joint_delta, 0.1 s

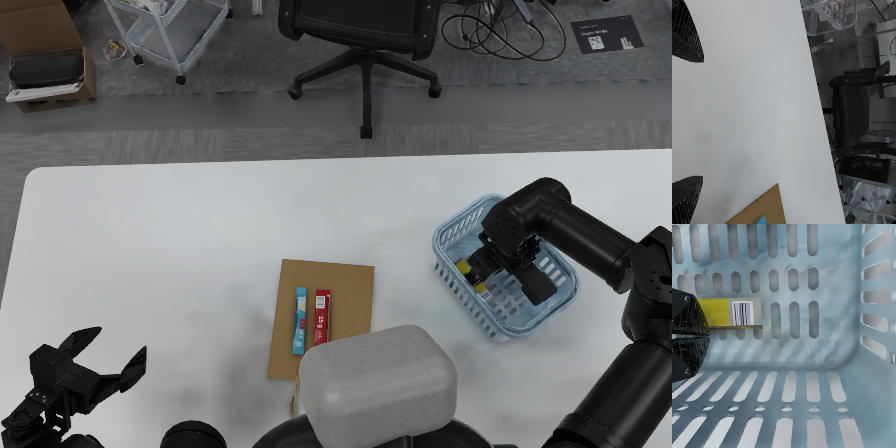R joints 97 -134 -79 -83 83 -69 3, 400 -252 19, -10 15 -98, -55 81 18, 0. L joints 33 7 60 -141 2 46 -77, 265 435 189, 75 -33 -57, -39 -92 3, 92. Camera 23 32 1295, 38 1 -92, -2 -100 -1

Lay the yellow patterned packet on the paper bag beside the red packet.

R466506522474435498572500
